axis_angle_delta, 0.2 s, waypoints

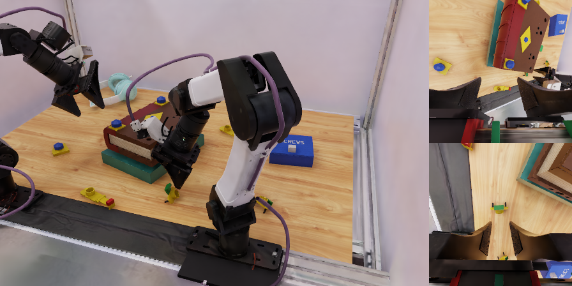R 133 -126 68, -4 45 -89, 99 11 0, 44. L 212 160 184, 53 -37 -76, -6 -91 41, 89. Camera -556 -440 623, 81 26 -52, 30 -95 0

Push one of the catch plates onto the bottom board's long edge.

right position: -0.3 0.6 -0.6; rotation: 0.75 0.19 0.63 2.2; gripper: 4.4
left position: 0.0 0.0 0.0; gripper: 9.0
